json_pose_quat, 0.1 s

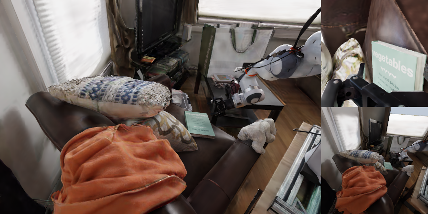R 606 -274 83, 65 65 -39, -34 -20 -92, 89. Camera 138 659 798, 57 -57 -59, -68 -73 4
{"arm": {"position": [0.606, -0.274, 0.083], "rotation": [0.521, -0.753, 0.357, -0.188], "gripper": 0.089}}

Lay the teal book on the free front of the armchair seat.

{"arm": {"position": [0.587, -0.280, 0.128], "rotation": [0.485, -0.780, 0.352, -0.178]}}
